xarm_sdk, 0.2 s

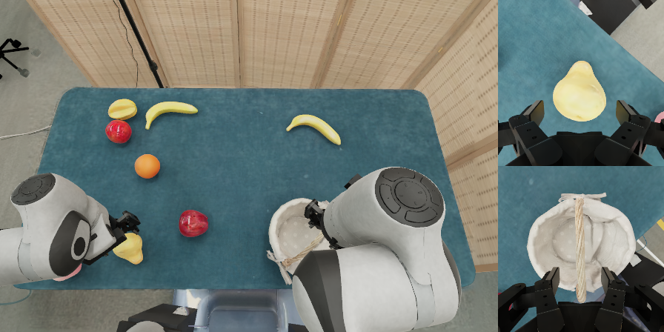R 335 -149 253, 0 0 -100, -63 -78 0, 51. L 263 363 88, -17 -8 -98, -73 68 7, 85. Camera 238 12 851, 36 4 -93, 14 -99 1
right.set_servo_cartesian([335.2, -149.0, 252.7, -180.0, -0.3, -39.1])
right.set_gripper_position(510)
left.set_servo_cartesian([263.0, 363.4, 88.1, 175.9, -9.8, -132.4])
left.set_gripper_position(849)

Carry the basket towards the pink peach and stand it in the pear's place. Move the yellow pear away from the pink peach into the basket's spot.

right.set_servo_cartesian([334.1, -149.1, 220.5, -180.2, -0.2, -38.6])
left.set_servo_cartesian([259.6, 361.3, 60.6, 175.1, -11.0, -132.5])
